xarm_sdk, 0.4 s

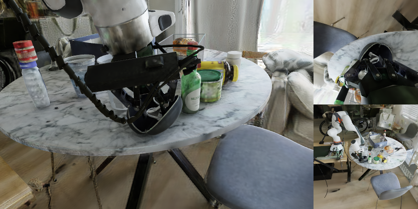R 397 -400 40, 30 0 -96, -50 85 -16, 38. Camera 98 -650 262, 69 56 -46, 60 -80 -6
arm.set_servo_cartesian([397.4, -399.5, 40.3, -170.6, 14.4, -147.0])
arm.set_gripper_position(387)

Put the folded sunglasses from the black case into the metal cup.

arm.set_servo_cartesian([391.2, -377.3, 145.6, -173.2, 6.7, -147.1])
arm.set_gripper_position(4)
